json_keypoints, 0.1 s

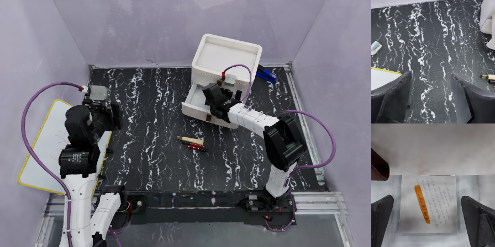R 435 -137 120, 80 -31 -51, -34 -94 2, 90. L 251 286 323, 94 -14 -31, -14 -99 -1, 54. Camera -178 32 975, 50 0 -87, -1 -100 -1
{"right": {"points": [338.3, -100.6, 181.8, 453.6, -85.5, 119.1, 415.9, -189.0, 121.8]}, "left": {"points": [138.2, 301.9, 360.3, 245.7, 248.9, 322.8, 256.4, 322.2, 323.1]}}

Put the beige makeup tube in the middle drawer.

{"right": {"points": [336.7, -100.7, 200.9, 449.0, -80.5, 134.5, 415.3, -185.4, 137.0]}, "left": {"points": [138.2, 301.9, 360.1, 245.7, 248.8, 322.6, 256.4, 322.4, 323.0]}}
